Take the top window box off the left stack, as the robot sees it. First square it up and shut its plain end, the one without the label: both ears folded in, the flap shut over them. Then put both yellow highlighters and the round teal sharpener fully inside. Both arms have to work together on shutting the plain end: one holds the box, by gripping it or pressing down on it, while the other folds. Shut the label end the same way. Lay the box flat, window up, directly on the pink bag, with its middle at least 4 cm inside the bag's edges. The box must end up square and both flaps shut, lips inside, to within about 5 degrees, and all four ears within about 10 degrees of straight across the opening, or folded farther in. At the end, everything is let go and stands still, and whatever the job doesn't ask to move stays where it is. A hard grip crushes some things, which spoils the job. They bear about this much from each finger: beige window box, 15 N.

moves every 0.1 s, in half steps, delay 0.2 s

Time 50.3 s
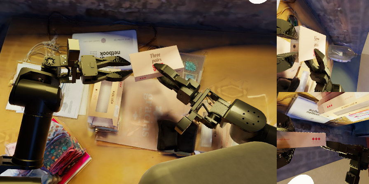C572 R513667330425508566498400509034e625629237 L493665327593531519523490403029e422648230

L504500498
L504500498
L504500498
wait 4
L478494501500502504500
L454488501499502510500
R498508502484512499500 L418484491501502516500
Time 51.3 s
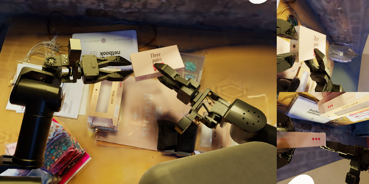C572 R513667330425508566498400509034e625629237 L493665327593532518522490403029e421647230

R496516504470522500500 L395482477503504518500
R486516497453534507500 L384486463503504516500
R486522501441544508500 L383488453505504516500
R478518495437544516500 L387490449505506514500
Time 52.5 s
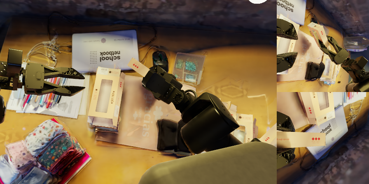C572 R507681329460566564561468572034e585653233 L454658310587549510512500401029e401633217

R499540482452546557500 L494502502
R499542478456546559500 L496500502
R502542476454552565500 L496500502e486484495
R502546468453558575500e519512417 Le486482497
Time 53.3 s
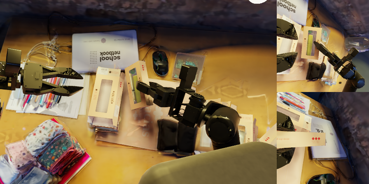C572 R501691322440554559574565516034e571658211 L453659310586550511513500401029e398630217

R497538482491510513500e519498479
R498534494496504504500e534500502
R497538492 Le490488497
R496522494 Le492488497
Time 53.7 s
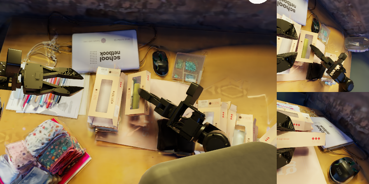C572 R502699318439548563561579497034e572658199 L453659310586550511513500401029e398629217

R500508496e512500503
Re512500503
R500504498
hold
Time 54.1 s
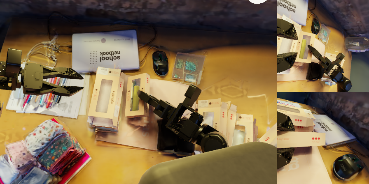C572 R502702317439549562561579497034e575658200 L453659310586550511513500401029e397628217

hold
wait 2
R500514502501498492522
R500526506499498484522
R504530506499500480518
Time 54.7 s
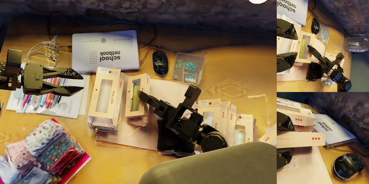C572 R502703317439550562562579497035e576658201 L453659310586550511513500401029e397628217

R504526506499500480507e526500526
R520522501499500482500e547498525
R536518496499498482500
R548510497499500490500
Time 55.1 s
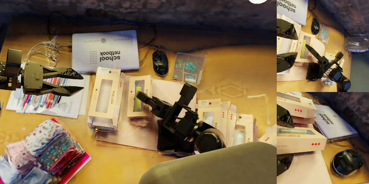C572 R503709318447558562572570496054e578658204 L453659310586550511513500401029e397628217

R552506497
R558482498500500500500e560488498
R550456495500500504500e562486496
R554424499502500506500
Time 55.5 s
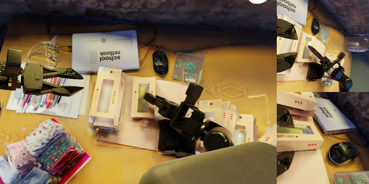C572 R512709317449561561575566497055e586657205 L453659310586550511513500401029e397628217

R556402500501500510500
R562396502503502510500
R558396502503502512500
R544420501501502508500
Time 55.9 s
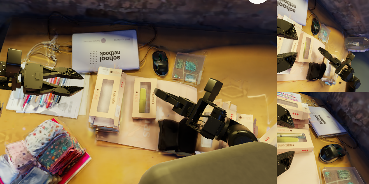C572 R521693316445557561571571497055e597654204 L453659310586550511513500401029e397628217

R536446502502502504500
R518476499
R512496501
R504502498
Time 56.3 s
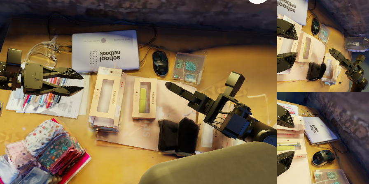C572 R528678316442553562566575498055e603652203 L453659310586550511513500401029e397628217

hold
hold
hold
hold
hold
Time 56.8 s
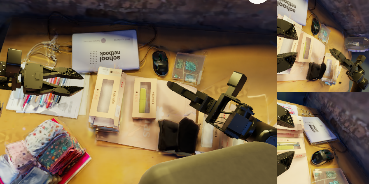C572 R529678316442553562566575497055e603652202 L453659310586550511513500401029e397628217

hold
hold
hold
hold
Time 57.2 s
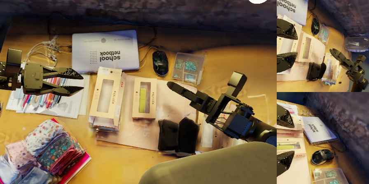C572 R529678316442553562566575497055e603651202 L453659310586550511513500401029e397628217

hold
hold
hold
hold
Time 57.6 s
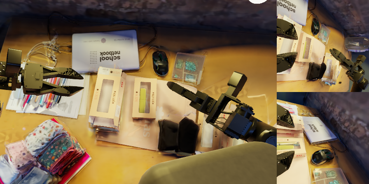C572 R529678316442553562566575497055e603651202 L453659310586550511513500401029e397628217

hold
hold
hold
hold
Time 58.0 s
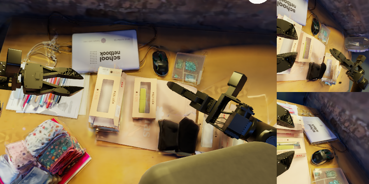C572 R529678316442553562566575497055e603651202 L453659310586550511513500401029e397628217

done
